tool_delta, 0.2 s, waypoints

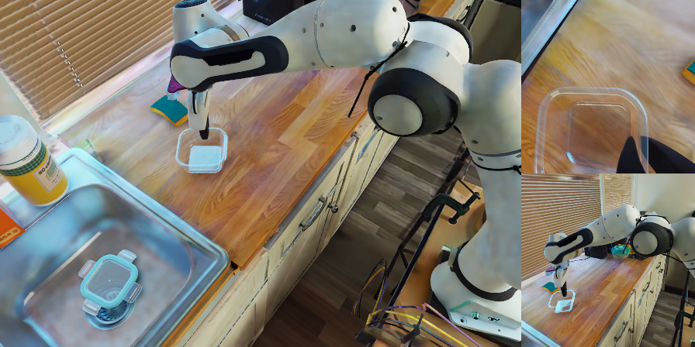R -144 758 648, 0 98 -22, 0 22 98, 9. Camera 984, 0 82 57, 100 0 0

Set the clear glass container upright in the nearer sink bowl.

R501497488500500500491
